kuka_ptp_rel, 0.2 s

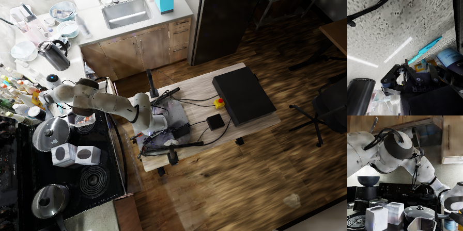R joints -16 48 -25 -89 51 154 -27, 627 -489 17, 39 -19 -90, 67 73 13, 52. Camera -43 474 1254, -13 -36 -93, -94 35 0

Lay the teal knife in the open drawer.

PTP_REL {A1 0.08, A2 2.84, A3 0.11, A4 2.86, A5 0.07, A6 1.38, A7 2.36}
GRIP(58.2)
